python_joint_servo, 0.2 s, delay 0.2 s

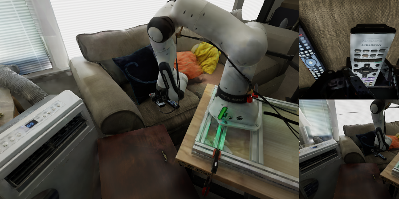R joints 0 70 -21 -127 -14 213 49, 426 -202 -32, 24 -23 -94, 65 76 -2, 51. Camera 39 697 765, 36 -69 -63, -89 -46 0
arm.servo_j([0.003, 1.220, -0.370, -2.221, -0.242, 3.718, 0.856])
arm.gripper.move(0.051)

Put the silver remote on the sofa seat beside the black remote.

arm.servo_j([-0.059, 1.439, -0.336, -1.984, -0.217, 3.729, 0.870])
arm.gripper.move(0.011)
